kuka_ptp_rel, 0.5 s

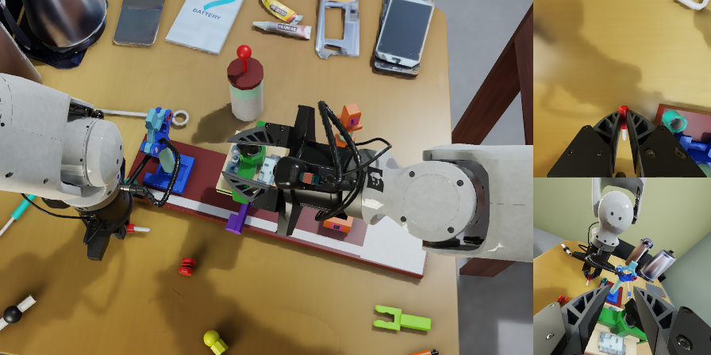R joints 6 -55 -41 -110 52 -12 -10, 390 111 205, 26 90 -35, 88 -8 47, 37. L joints -25 -60 81 -101 119 -13 19, 348 289 14, -1 0 -100, 100 0 -1, 12. Camera 92 42 834, 40 4 -91, 11 -99 0

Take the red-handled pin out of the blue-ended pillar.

R: PTP_REL {A1 -1.41, A2 -8.93, A3 7.76, A4 11.02, A5 22.18, A6 8.07, A7 11.81}
R: GRIP(37.9)
L: PTP_REL {A1 -0.10, A2 -0.02, A3 0.06, A4 0.08, A5 0.00, A6 0.10, A7 0.14}
L: GRIP(0.0)
